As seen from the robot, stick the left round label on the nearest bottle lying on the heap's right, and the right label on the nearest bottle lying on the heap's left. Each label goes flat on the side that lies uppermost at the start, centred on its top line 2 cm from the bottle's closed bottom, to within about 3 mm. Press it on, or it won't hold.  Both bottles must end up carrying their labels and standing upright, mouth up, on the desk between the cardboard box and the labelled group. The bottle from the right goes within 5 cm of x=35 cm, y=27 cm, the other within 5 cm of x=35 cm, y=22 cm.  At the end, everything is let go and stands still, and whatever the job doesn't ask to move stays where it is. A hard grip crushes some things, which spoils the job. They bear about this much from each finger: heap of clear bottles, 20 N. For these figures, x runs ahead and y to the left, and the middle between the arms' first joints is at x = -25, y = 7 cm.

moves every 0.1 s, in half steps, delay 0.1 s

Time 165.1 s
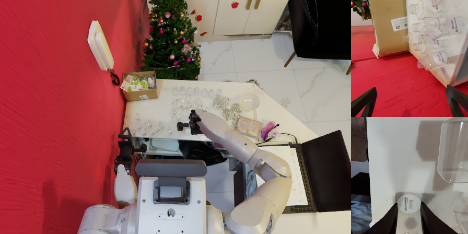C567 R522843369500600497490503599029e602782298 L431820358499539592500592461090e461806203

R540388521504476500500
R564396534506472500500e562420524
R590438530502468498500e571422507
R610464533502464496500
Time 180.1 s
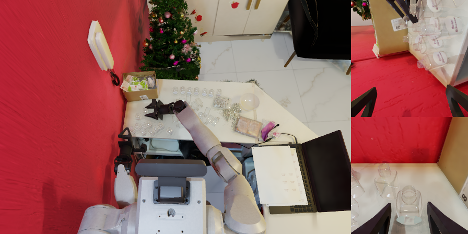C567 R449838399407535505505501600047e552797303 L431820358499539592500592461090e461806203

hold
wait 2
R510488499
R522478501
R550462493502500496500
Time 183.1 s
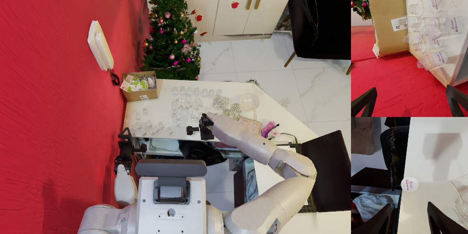C567 R535834360501600498493502600047e619767296 L431820358499539592500592461090e461806203

R496512502
R496510502
R498508500
R496504500e492514495
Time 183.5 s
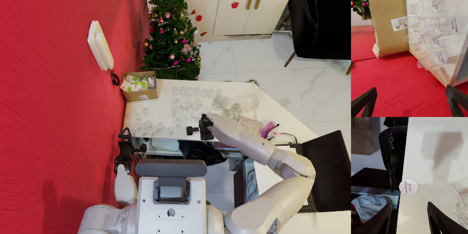C567 R535835361501600498493502600047e619768296 L431820358499539592500592461090e461806203

Re494514494
R496504498
R498504496
hold
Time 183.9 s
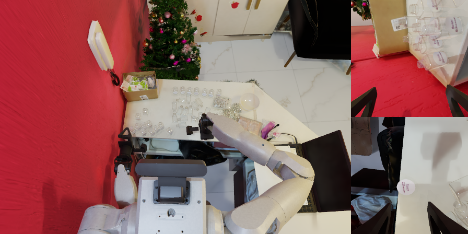C567 R534835361500600499493501600047e618769295 L431820358499539592500592461090e461806203

hold
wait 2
R494514494
R489528491
R491522493
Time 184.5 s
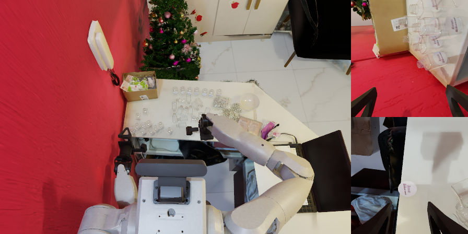C567 R533837361500600498493502600047e618770295 L431820358499539592500592461090e461806203

R496524494
R502522500
R502520504
R500516500e489522487
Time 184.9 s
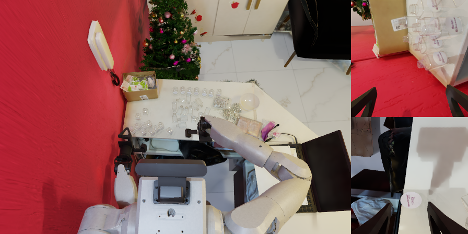C567 R533842359500600498493502600047e616772294 L431820358499539592500592461090e461806203

R500514502e487524487
R498516496
R499520492
R500516496
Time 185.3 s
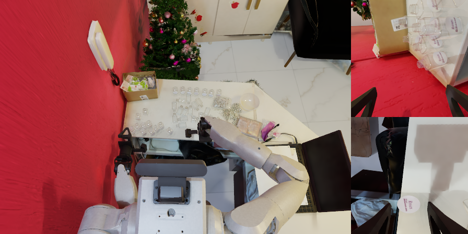C567 R533844360500600498493502600047e615775292 L431820358499539592500592461090e461806203

R502514498
R502514498
R502512498e491516489
R502512500e491516491
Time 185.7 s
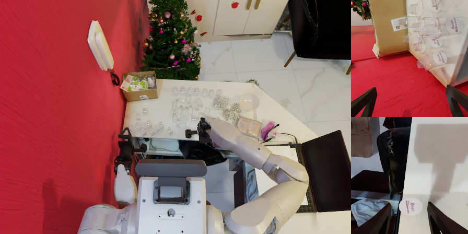C567 R533844360500600498493502600047e615775291 L431820358499539592500592461090e461806203

R500514496
R502512498
R502512498
R502512498
R502512498
R502512498
R502512498500498498495
R502512498500498498495
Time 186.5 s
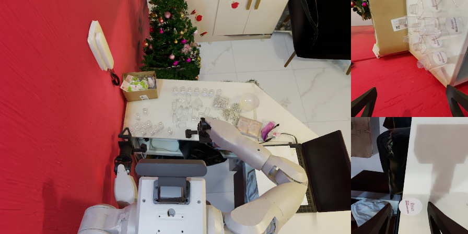C567 R533844360500600498493502600046e614777290 L431820358499539592500592461090e461806203

R502512498500500498492
R502512496500500498492
R502512494498500498492
R501512490498500498492
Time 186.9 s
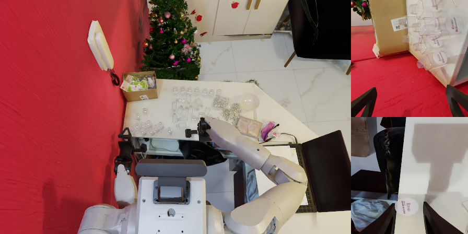C567 R533844361500600500492500600034e614777291 L431820358499539592500592461090e461806203

R501512490496500500492
R501512490498500500493
R503510492
R504510494
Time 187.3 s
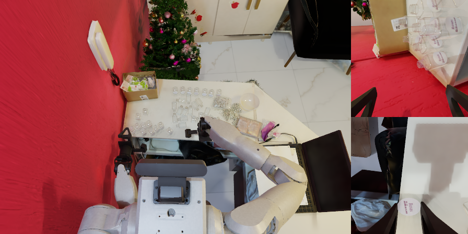C567 R533844361500600499493501600029e614777291 L431820358499539592500592461090e461806203

R504510494
R500496494498500498506
R498482496
R492444503
R487408511502498500500
R466390538506496502500
R456392559508496501500
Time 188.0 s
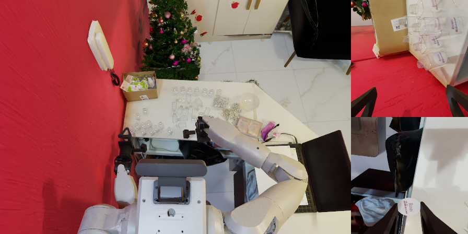C567 R529833359501600495491505599029e612774297 L431820358499539592500592461090e461806203

R431432573506498500500
R401462577504496502500
R393484575504496502500
R398488565502496502500
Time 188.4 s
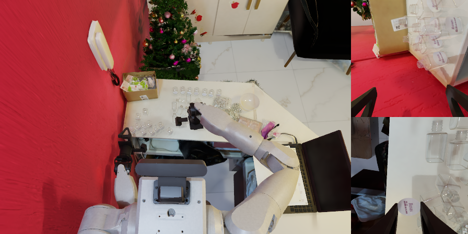C567 R518825371501600497490503599029e604771308 L431820358499539592500592461090e461806203

R429496551e437488554
R454504539e460486539
R483508523
R501510516
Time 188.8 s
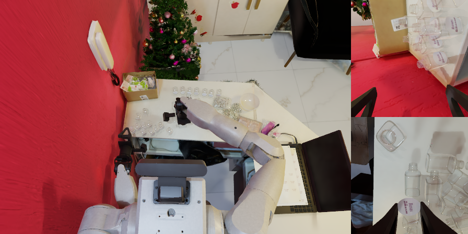C567 R504827378500600497488503599029e592771317 L431820358499539592500592461090e461806203

R502514506
R502516502
R502512504
R498506504e502492506
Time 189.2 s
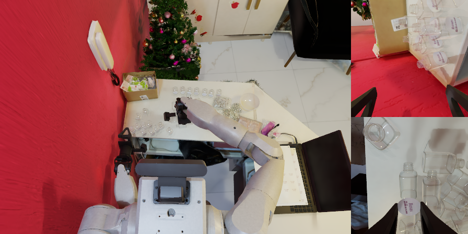C567 R505830379501600497489503599029e591772317 L431820358499539592500592461090e461806203

R498502504e503490508
R500498504
R503492510
R503492510
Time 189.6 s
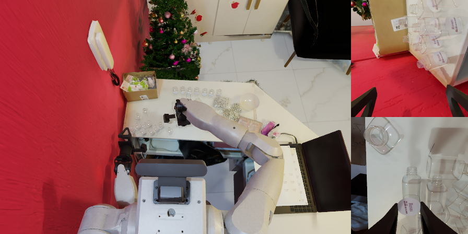C567 R504832378501600496488504599029e591772317 L431820358499539592500592461090e461806203

R503492510
R503492510
R500494506
R500496504
hold
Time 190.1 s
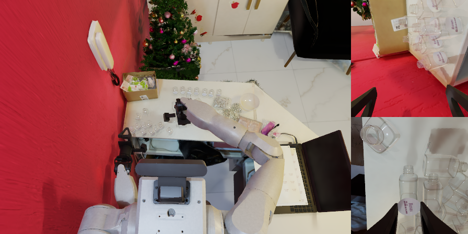C567 R504832379500600497488503599029e591771317 L431820358499539592500592461090e461806203

hold
R498502500
R496506498
R498512498
R500516498
R498518498
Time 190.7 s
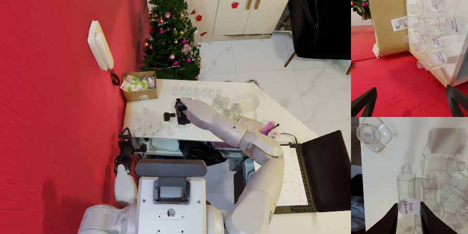C567 R505832380501600498489502599029e591771317 L431820358499539592500592461090e461806203

R498518494
R496518494
R496518496
R498518496
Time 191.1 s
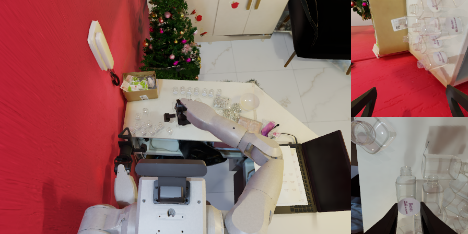C567 R505835380501600498489502599029e591773316 L431820358499539592500592461090e461806203

R498518496
R498518494
R499520492
R499516490
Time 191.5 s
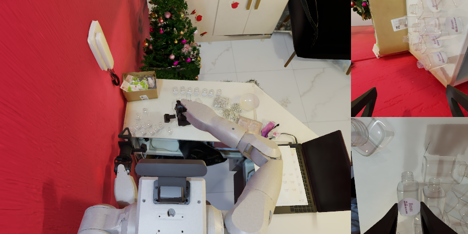C567 R505837380501600499489501599029e590774316 L431820358499539592500592461090e461806203

R497512492
R500510494
R500510494
R500510494
R500510494
R500510494
R500510494
R500510494
R500498498
R498488500
R507486484498484500500
R514486467498470500500
R523488454498462500500
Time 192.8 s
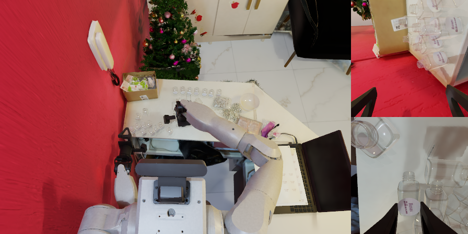C567 R504836378500600498482502598029e591773315 L431820358499539592500592461090e461806203

R535494452500462498500
R531500458500466498500
R524502464500472498500
R515506483500484500500
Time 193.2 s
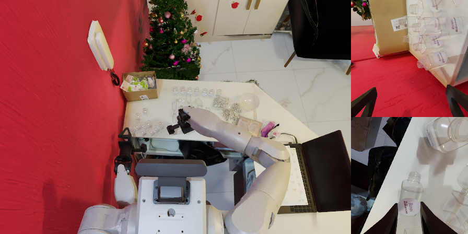C567 R509836369501600498458502591029e598771312 L431820358499539592500592461090e461806203

R507508491500494500500e512486503
R504508498500500500520e506486506
R506500500500500498520
R504500500500500500513
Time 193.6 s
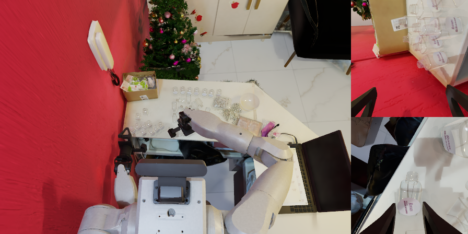C567 R509837368501600499452502588046e601769312 L431820358499539592500592461090e461806203

R504500500
R506500500
R506500500
hold
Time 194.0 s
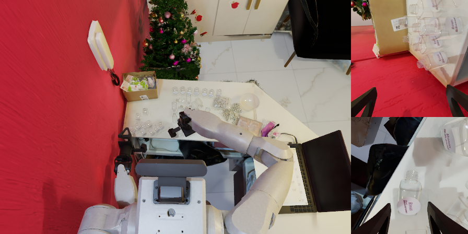C567 R510837368501600499453501588047e601769312 L431820358499539592500592461090e461806203

hold
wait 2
R498502500502502494500
R494506498505504488500
R486512495513504477500
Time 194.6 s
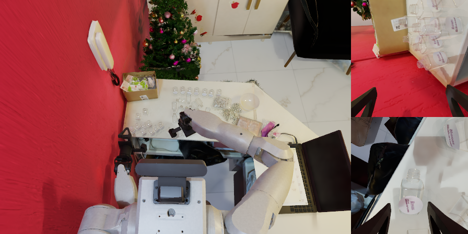C567 R511838367504600499454502589047e600769313 L431820358499539592500592461090e461806203

R474514498518504471500
R466510498518502471500
R466506502518502473500
R476502506515502481500
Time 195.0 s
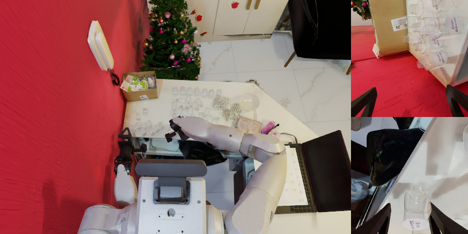C567 R509842365524597509458502591047e594768318 L431820358499539592500592461090e461806203

R483498509509502489500
R488496507504500496495
R497496508502500498495
R498498502502500500494
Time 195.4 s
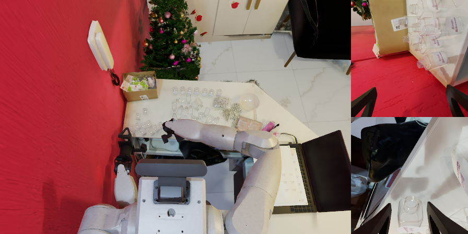C567 R506842366531594513459500591042e588766322 L431820358499539592500592461090e461806203

R500500500500500500494
R498500500500500500494
R498500500500500500494
R498500500500500500494
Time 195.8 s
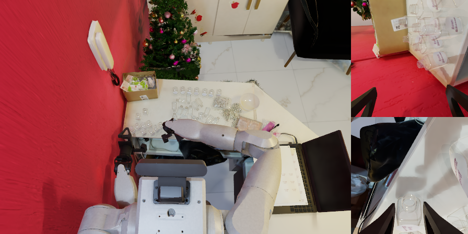C567 R506842366531594514459500591034e588766322 L431820358499539592500592461090e461806203

R500500500500500500494
R500500500500500500494
hold
hold
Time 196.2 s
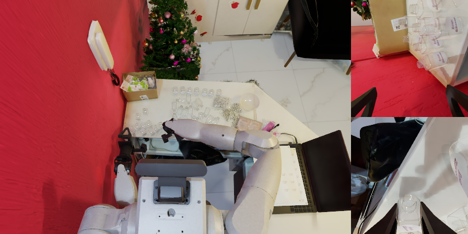C567 R506842366531594514459500591028e588766322 L431820358499539592500592461090e461806203

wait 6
R498486502498502506495
R494470502499504512508
R485446509496506526500
R481432515495508538500
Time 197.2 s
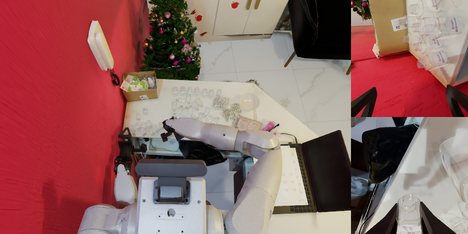C567 R503837367523597511461498592027e590767321 L431820358499539592500592461090e461806203

R478442524493512545500
R475466518489512543500
R467482512487510543500
R461486513487510545500
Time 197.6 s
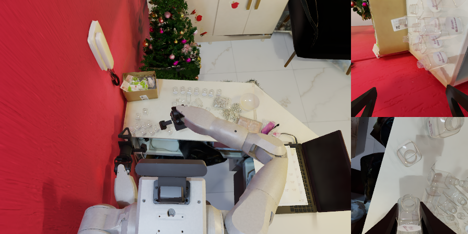C567 R498825373495600507469492595027e595770316 L431820358499539592500592461090e461806203

R457486521489512547500
R456488525489512545500
R451496523489512545500
R441500522489510547500e455562461
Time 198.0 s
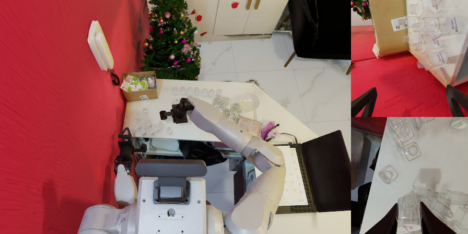C567 R489820380461592503482489598027e592780308 L431820358499539592500592461090e461806203

R439508520489510547500e449564459
R439516520487510547500
R439520522487510547500
R440522526489510547500
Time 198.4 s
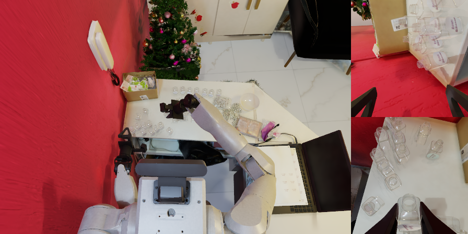C567 R480820386436577501490491599027e584789303 L431820358499539592500592461090e461806203

R438522530489512547500
R438522528489512547500
R440524526489512549500
R441524524489510549500
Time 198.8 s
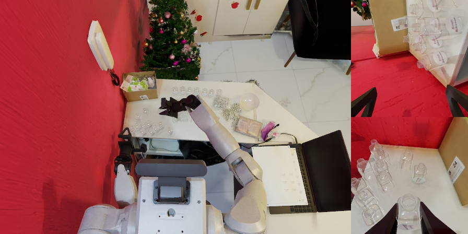C567 R470823393415553503501495600027e572796298 L431820358499539592500592461090e461806203

R451542519490506533500
R459554517493504516500
R473546512498502506500
R483536509
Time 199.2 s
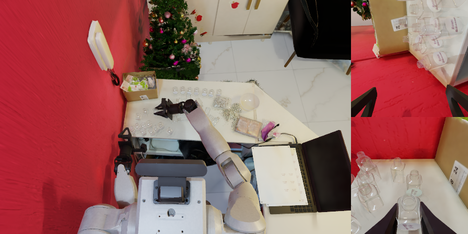C567 R463832396407536504505502600027e561800297 L431820358499539592500592461090e461806203

R492520507
R496510506
R498506504
R498506504
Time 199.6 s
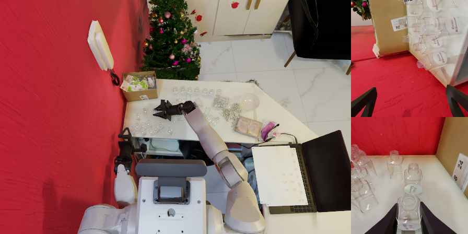C567 R461836397406535504505501600027e558800298 L431820358499539592500592461090e461806203

R498510502
R498512502
R498510502
R500508502
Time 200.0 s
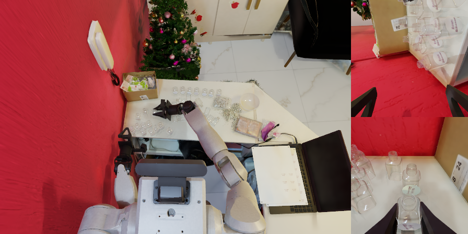C567 R461836398406534504505500600027e557800298 L431820358499539592500592461090e461806203

R500508500
R500508500
R500506500
R500506500
R502506500
R502506500
R502506500
R502506500
R502504498498500498521
R502504498498500498521
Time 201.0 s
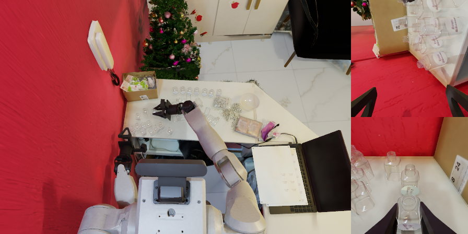C567 R461837398406534505505500600031e557800298 L431820358499539592500592461090e461806203

R500496498500500502513
R496486502
R498490500
R498492500
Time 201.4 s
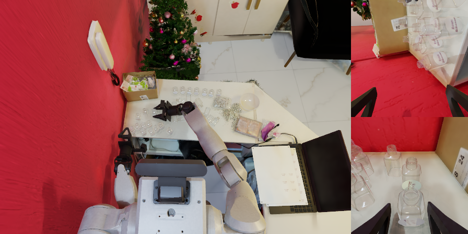C567 R461839397407536505506501600047e557800298 L431820358499539592500592461090e461806203

R506486500
R516482499
R538468499
R560458500
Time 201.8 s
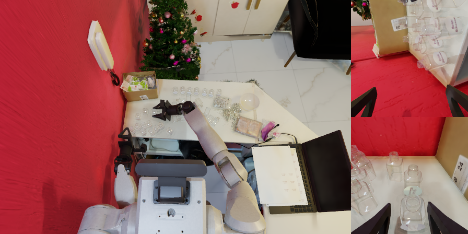C567 R462835397406534504505501600047e560800297 L431820358499539592500592461090e461806203

R568442501
R564434502
R550436499
R538444495
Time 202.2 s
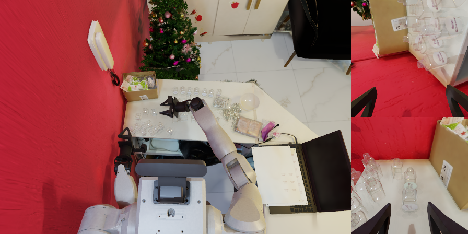C567 R473824397406534505506501600047e568799296 L431820358499539592500592461090e461806203

R524466496
R518480497
R508492497
R504498498
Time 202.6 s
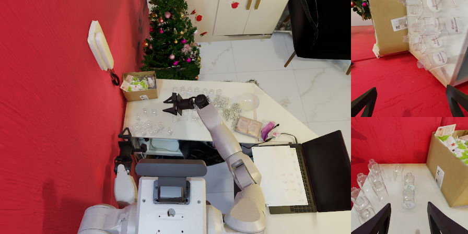C567 R477817397406535505506501600047e572799295 L431820358499539592500592461090e461806203

hold
hold
hold
hold
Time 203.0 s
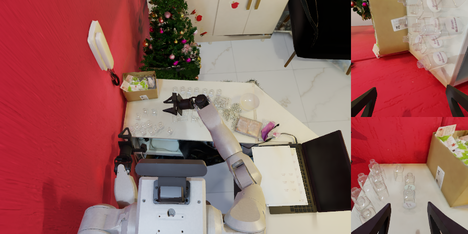C567 R477817397406535505506501600047e572798295 L431820358499539592500592461090e461806203

hold
hold
hold
hold
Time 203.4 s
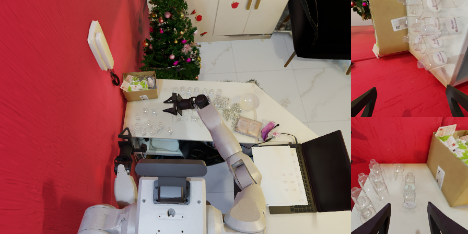C567 R477817397406535505506501600047e572798295 L431820358499539592500592461090e461806203

hold
hold
hold
hold
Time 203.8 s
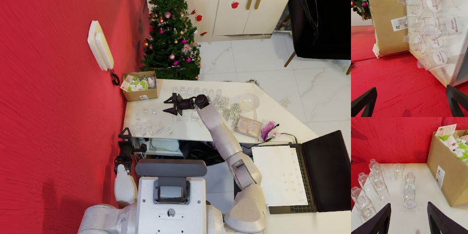C567 R477817397406535505506501600047e572798295 L431820358499539592500592461090e461806203

done
